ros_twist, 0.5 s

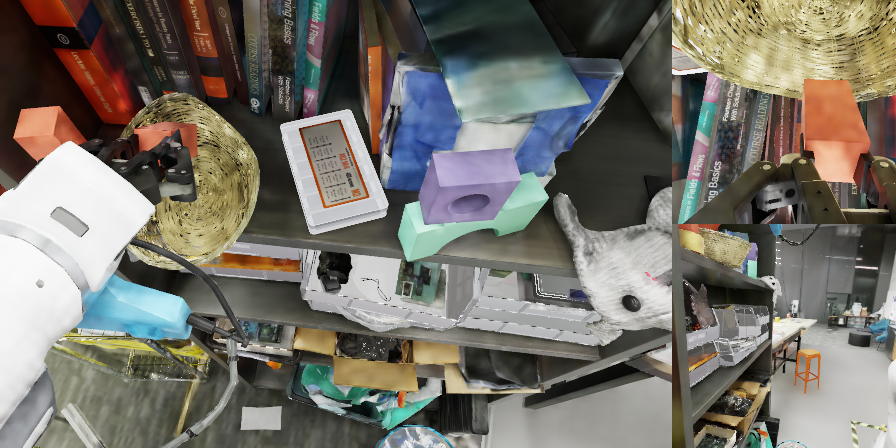R 536 193 506, 73 49 -46, -56 83 0, 29. Camera 437 -122 858, 36 29 -89, 64 -77 0

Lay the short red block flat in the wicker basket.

twist: {linear: {x: 0.021, y: 0.012, z: -0.055}, angular: {x: 0.00, y: 0.00, z: 0.00}}
gripper: {position: 0.000}
